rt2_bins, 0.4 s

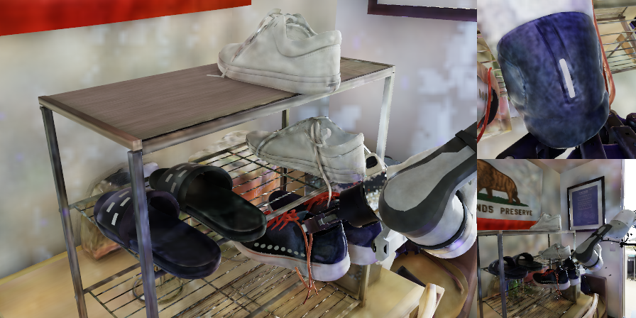R 605 76 332, 75 28 -60, -17 96 24, 8. Camera 109 722 837, 66 -63 -40, -69 -72 0

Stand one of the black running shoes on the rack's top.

0 128 128 129 127 128 128 254
